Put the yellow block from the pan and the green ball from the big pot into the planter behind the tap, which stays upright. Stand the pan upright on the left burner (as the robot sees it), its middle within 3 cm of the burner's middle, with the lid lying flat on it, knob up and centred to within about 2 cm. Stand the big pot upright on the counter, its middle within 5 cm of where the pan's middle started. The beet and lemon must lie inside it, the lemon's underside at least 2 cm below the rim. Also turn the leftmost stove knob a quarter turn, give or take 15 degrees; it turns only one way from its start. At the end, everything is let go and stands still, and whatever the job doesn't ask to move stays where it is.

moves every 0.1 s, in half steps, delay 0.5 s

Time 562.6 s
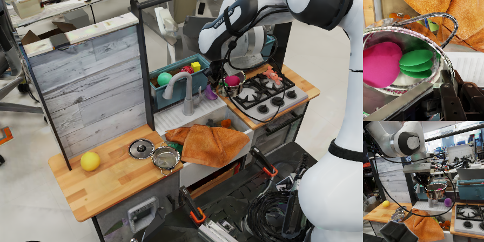C547 R528692478488599510418496442008e569560384

R428488462513500500492
R428490462513500500492
R424490464513500500492
R422492464512500501492
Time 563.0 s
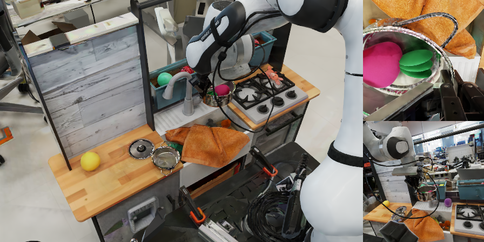C547 R516694467489599510417497445008e563557380

R421492465512500503492
R421494465512500503492
R422496467512500503492
R419498466512500503492
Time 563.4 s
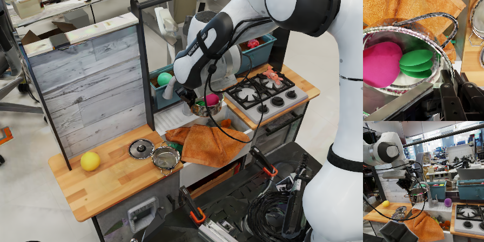C547 R507697459490599511416498446008e557556378

R415502468512500503492
R414504469511500504492
R412510470511498504492
R410514471511498504492
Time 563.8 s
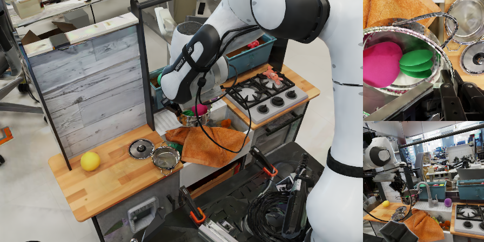C547 R496699449491599511414498449008e551556375

R409518473511498504492
R405520473512498505492
R402520477510498506492
R398520479510498506492
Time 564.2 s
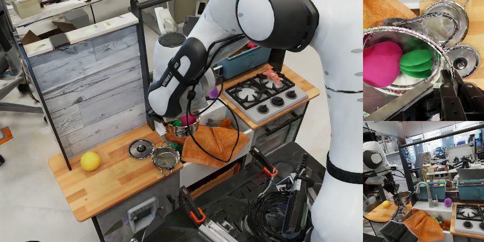C547 R485701439493599512413499451008e543557370

R396522479510498506492
R396524479510498506492
R396526478510498506492
R394528478510498506492
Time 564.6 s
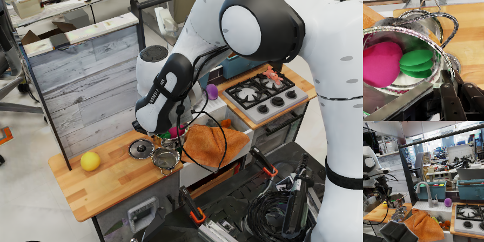C547 R476704431493599513412500453008e537559367

R393528477510498506492
R393530477509498505492
R393532477509500505492
R392534475507500505492
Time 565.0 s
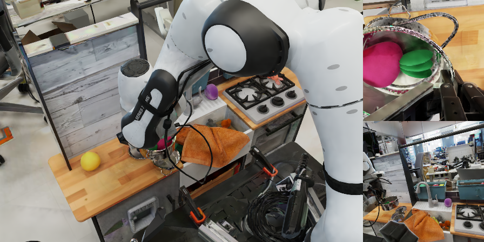C547 R465708423494599513411500454008e530562364

R394534474506500504492
R396536473506498504492
R396536475506500504492
R418526487504498505492
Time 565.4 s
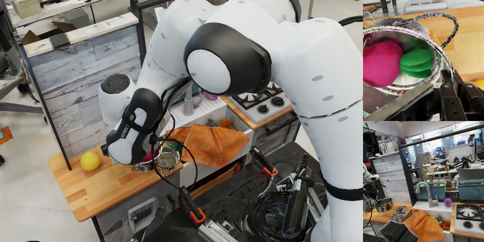C547 R452714415493599515410500456008e522568360

R430534494
R443538501
R449540505
R454540507
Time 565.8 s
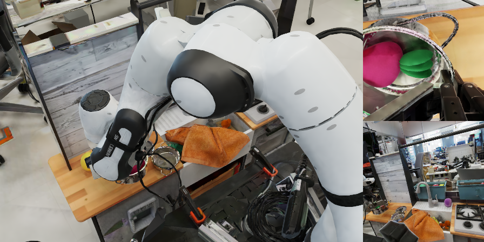C547 R442719408493599516409501458008e516574357

R459536507
R461530508504498505492
R464522509504498505492
R467516510504496505492
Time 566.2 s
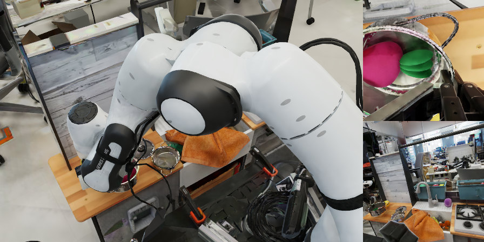C547 R438724406493599516409501458008e512579355

R469514509504496505492
R470514508503496505492
R472516507504496507492
R471510505504496507492
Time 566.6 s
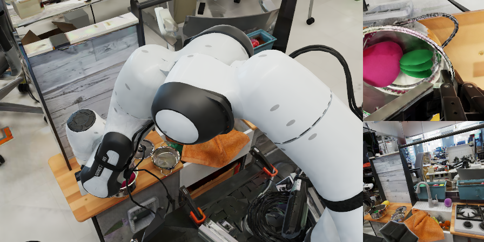C547 R437729405494599516409501459008e510584356

R468506507504496507492
R466500508504494507492
R464498509504494509492
R466500508504494507492
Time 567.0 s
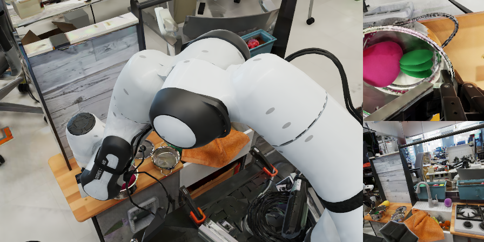C547 R437732405495599516409502459008e509586356

R466500508504494507492
R472500507504494507520
R480502505503496505520
R490502503502496504519
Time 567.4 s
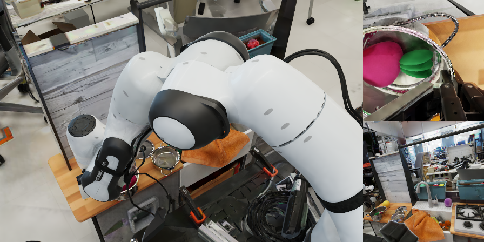C547 R438732405496599515409502459008e509587356

R498502501502496499510
hold
hold
hold
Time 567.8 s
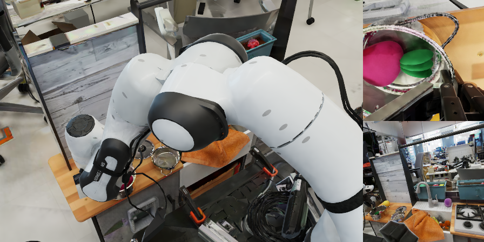C547 R434732406492598517409500459018e509588356

R504498503
R504498503
hold
hold
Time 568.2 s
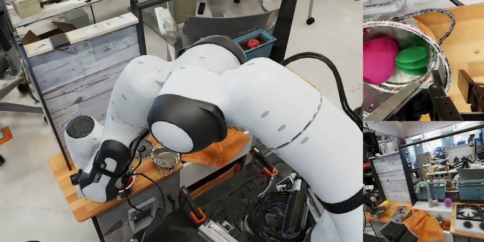C547 R433732406491598517409499458028e508588356

hold
hold
hold
hold
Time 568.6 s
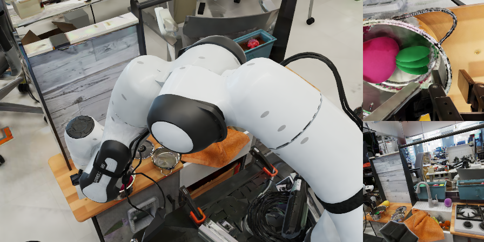C547 R433732406492598518410500457028e509588355

R505482497
R509464496
R508436498
R511410499
R507412519500498500514
R504422536500494500514
R500450555503492501525
R495474567503490501515
R495490554500494500514
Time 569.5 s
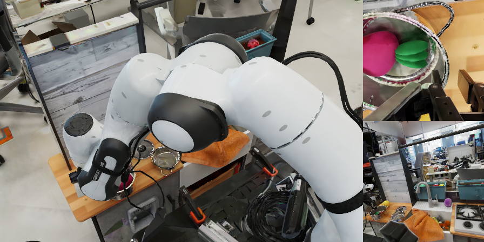C547 R432728407491598518410500457028e509586355

R484498550498494501519
R477504545499494503515
R472508543499496503512
R475510535
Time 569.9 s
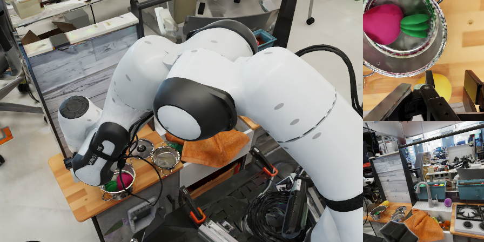C547 R431718414490597520411501454051e512581356

R476510529496498502513
R478508524496498502513
R480508523496498502510
R482506522
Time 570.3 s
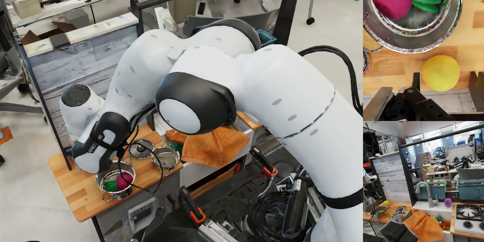C547 R429716423489597522413501451071e513583360

R484508521497498504500
R485508519
R485508519
R486508513
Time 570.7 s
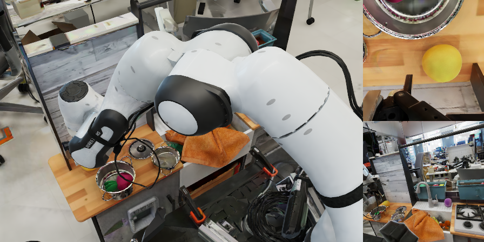C547 R427717426489597522413502451084e512586361

R488506508
R493506504
R494506501
R496506500
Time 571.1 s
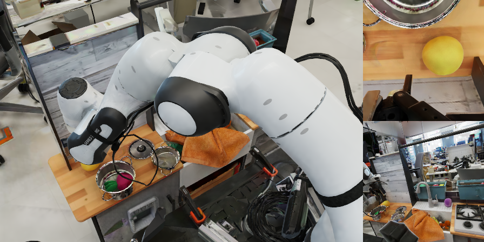C547 R426717429489597522413501450084e512588363

R496504502
R498504501
hold
hold
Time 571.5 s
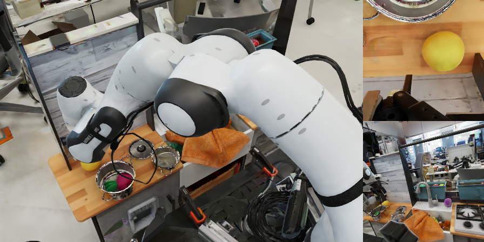C547 R425717430488597522414501450084e512589364

hold
hold
hold
hold
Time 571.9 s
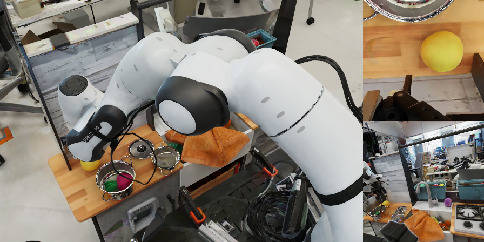C547 R424717430488597521413500450084e513590365

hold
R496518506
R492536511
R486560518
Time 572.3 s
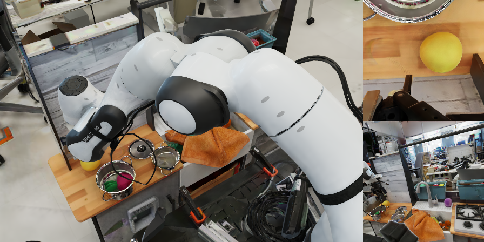C547 R424718430488597520413499450084e513591365

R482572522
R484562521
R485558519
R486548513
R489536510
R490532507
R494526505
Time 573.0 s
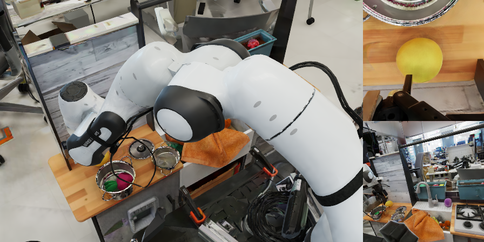C547 R423727432488597520413500450084e511598366

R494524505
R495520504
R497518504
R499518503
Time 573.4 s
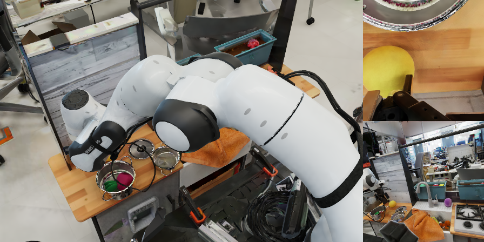C547 R423732432488597521414500450084e511604367

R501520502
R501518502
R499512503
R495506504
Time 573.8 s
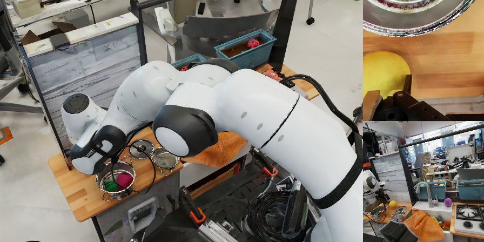C547 R422735432489597520414500450084e510607367

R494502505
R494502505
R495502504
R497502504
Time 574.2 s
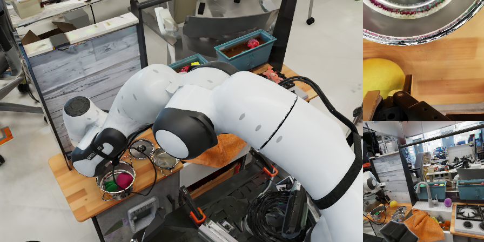C547 R423738432489597520414501450084e510609367

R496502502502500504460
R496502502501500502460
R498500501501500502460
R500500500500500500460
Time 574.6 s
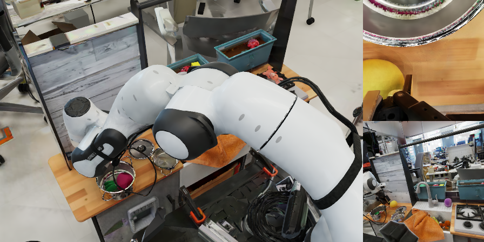C547 R423738432489597520414501450084e510609367

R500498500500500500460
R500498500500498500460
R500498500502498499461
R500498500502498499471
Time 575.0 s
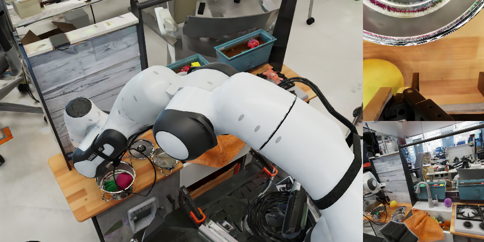C547 R423738433488597521414500450060e510610367

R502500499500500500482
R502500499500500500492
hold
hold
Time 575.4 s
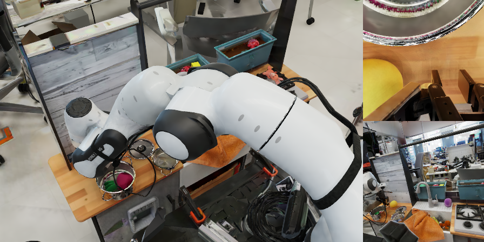C547 R422738433487597521414499450018e510610367

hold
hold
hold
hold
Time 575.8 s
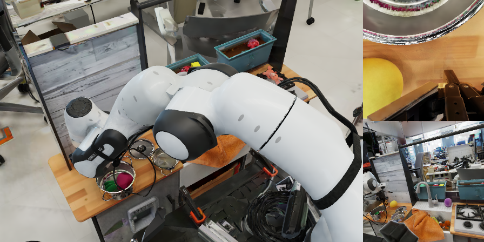C547 R423739433487597521414499450000e510610367

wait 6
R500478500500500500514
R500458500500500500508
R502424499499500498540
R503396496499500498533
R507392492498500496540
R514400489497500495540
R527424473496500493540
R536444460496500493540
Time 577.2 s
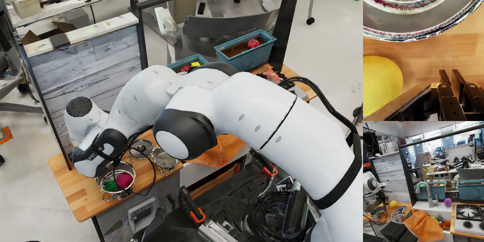C547 R421734434486597522414499449016e511606367

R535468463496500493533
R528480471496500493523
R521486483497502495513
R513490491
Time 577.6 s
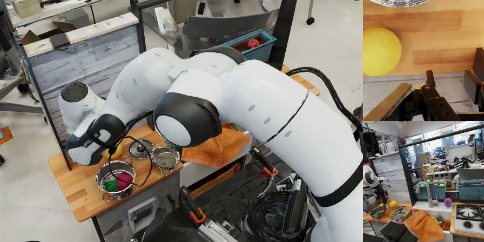C547 R420722434484596522414498449051e512598366

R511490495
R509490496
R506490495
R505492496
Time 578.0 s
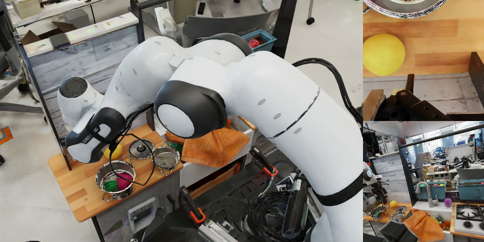C547 R423719430486597521414499449084e512592365

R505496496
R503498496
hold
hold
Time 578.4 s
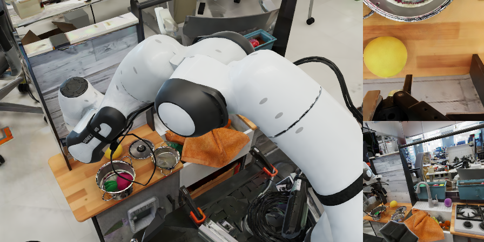C547 R424718430487597521414499449084e513590365

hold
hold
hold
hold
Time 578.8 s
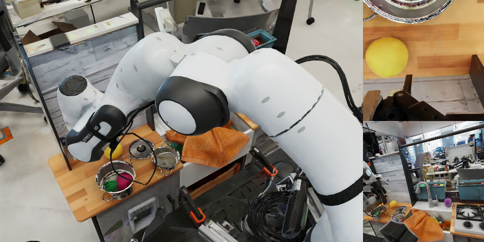C547 R424717429488597520414500449084e513589364

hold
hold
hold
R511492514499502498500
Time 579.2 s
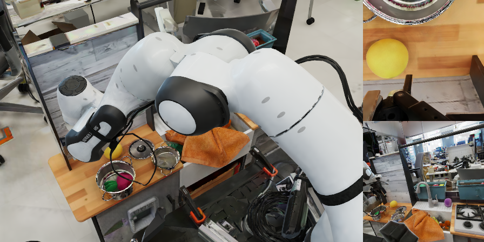C547 R424717429488597520413500450084e513589364

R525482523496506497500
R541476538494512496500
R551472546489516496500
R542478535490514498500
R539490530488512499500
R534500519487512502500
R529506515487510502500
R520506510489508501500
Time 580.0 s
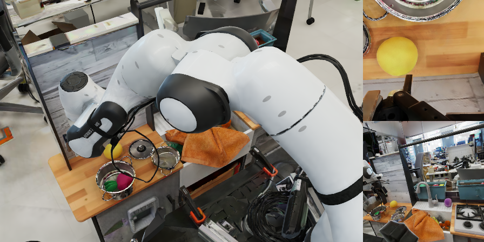C547 R429715434492598520411502454084e514588366

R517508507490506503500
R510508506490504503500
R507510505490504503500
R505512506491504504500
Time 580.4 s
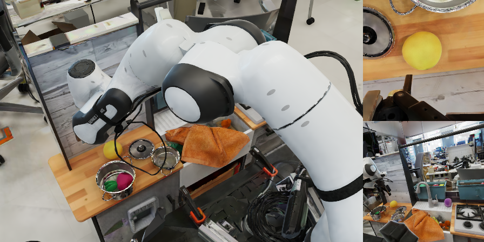C547 R436714440495598518408503460084e516587368

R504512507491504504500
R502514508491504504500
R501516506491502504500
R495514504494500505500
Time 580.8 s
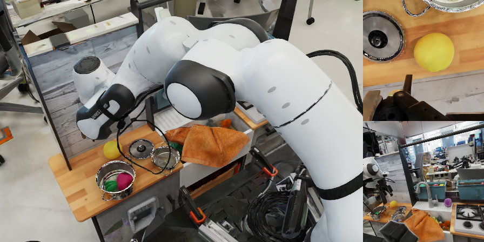C547 R439715442497599516407503463084e518587370

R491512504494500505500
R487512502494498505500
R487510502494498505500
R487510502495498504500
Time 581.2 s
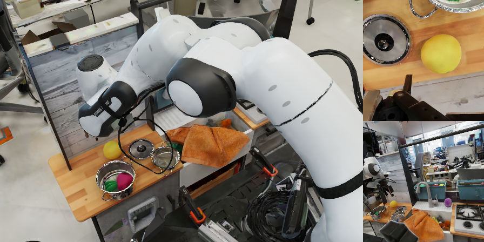C547 R442716443498599514406503466084e518587371

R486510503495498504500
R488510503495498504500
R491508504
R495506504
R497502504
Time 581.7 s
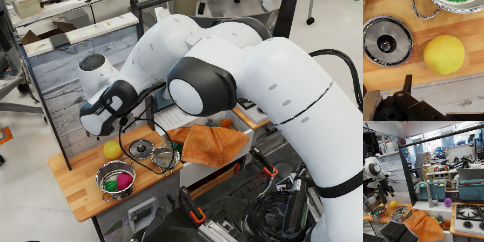C547 R442716443498599513406503466084e519587371

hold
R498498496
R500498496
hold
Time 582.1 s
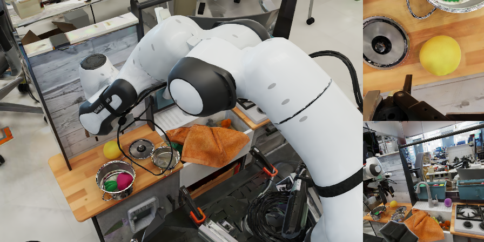C547 R441717443496599511406500466084e519588372

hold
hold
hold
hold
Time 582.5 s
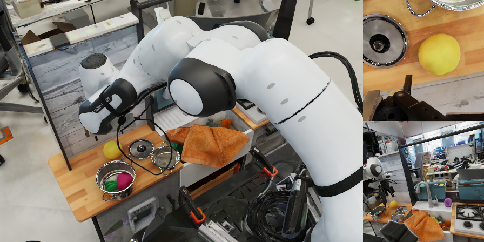C547 R440717443496599511406500465084e519590373

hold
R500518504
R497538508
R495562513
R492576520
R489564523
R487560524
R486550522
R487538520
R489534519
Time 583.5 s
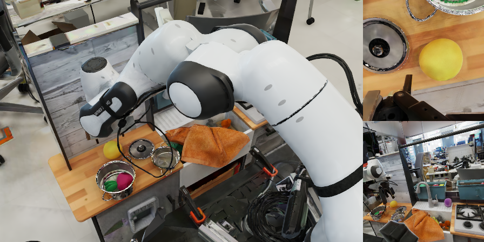C547 R441723443497599510406501465084e518593373

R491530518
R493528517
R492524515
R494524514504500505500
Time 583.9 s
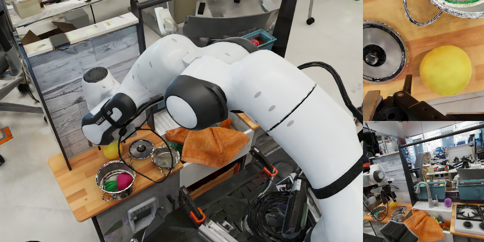C547 R441731443498599510406501465084e517600374

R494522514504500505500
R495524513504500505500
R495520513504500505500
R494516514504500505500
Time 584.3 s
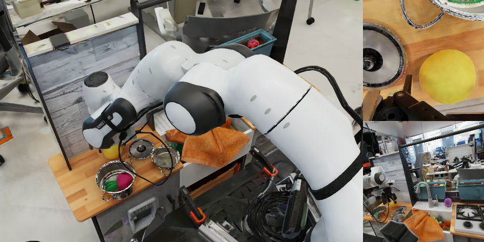C547 R441734443498600510406501465084e516603375

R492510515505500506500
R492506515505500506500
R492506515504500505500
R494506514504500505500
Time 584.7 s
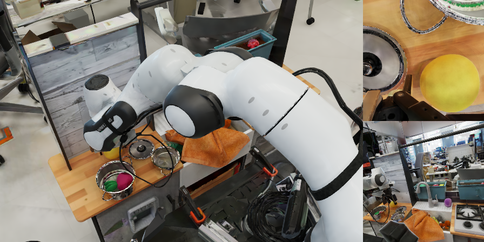C547 R441737443498600509406502465084e516605375

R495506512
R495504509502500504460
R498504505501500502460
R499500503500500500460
